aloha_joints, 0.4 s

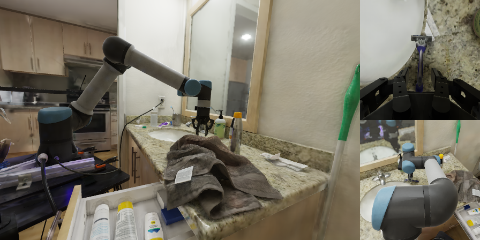R joints -227 -55 78 -114 -90 -83, 429 576 46, 0 0 -100, 81 58 0, 38. Camera 831 -197 234, -59 80 -13, 80 60 5
[-3.970, -0.956, 1.368, -1.986, -1.568, -1.449, 0.45]

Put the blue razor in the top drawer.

[-3.970, -0.927, 1.395, -2.042, -1.567, -1.447, 0.41]
